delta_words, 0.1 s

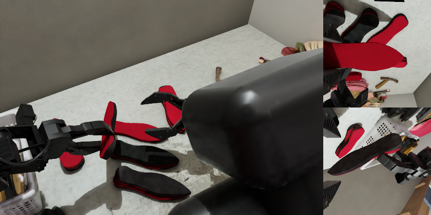R -55 576 497, -99 17 3, -12 -82 56, 82. L -156 566 413, 66 60 46, 56 -80 23, 52. Camera 766, 0 73 68, 100 0 0

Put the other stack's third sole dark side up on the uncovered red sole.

R right 15 up 11 near 10 tipaway 6 ccw 5 tipleft 5 open 1 L right 23 up 16 near 7 tipaway 1 cw 2 tipright 7 close 41
